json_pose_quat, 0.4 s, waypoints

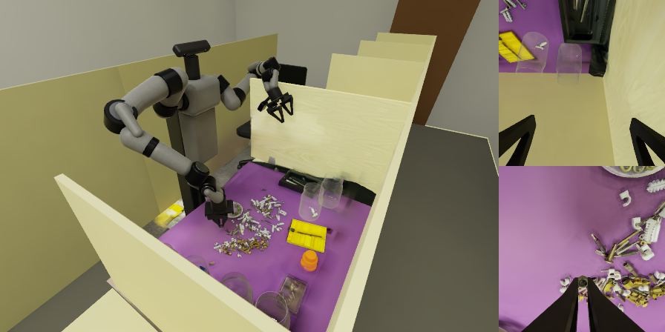R 342 -291 64, 3 0 -100, 77 64 2, 8. L 360 172 343, 57 3 -82, -2 100 3, 89. Camera 785 -761 769, -46 69 -56, 83 56 0
{"right": {"position": [0.342, -0.291, 0.064], "rotation": [0.013, 0.424, 0.906, 0.005], "gripper": 0.008}, "left": {"position": [0.360, 0.172, 0.343], "rotation": [0.300, -0.003, 0.954, 0.015], "gripper": 0.089}}

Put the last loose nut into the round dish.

{"right": {"position": [0.302, -0.218, 0.055], "rotation": [0.002, 0.427, 0.904, -0.002], "gripper": 0.000}}
